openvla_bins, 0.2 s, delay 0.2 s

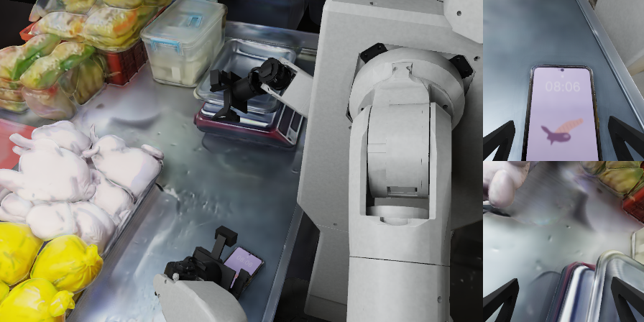R -74 -160 1199, -77 27 58, -4 -93 38, 89. L -25 251 989, 46 11 88, 81 35 -46, 89. Camera 911, 0 -71 -70

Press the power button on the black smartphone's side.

128 128 128 128 128 128 250 128 130 131 128 128 128 253
